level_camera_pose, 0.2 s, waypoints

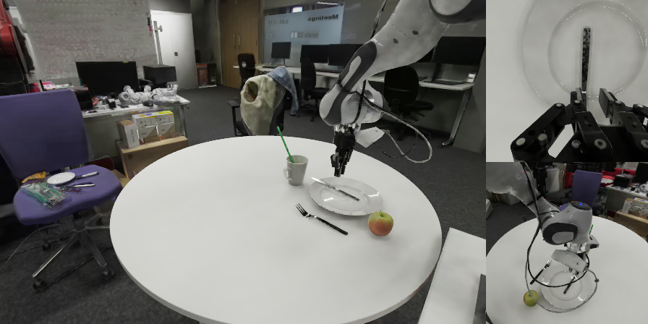R 348 458 854, 0 100 0, -70 0 -71, 29. Camera 555, -1 43 90, 100 2 0
R587615464500600500430500429029

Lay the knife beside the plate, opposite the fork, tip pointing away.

R587620463500600500430500429028
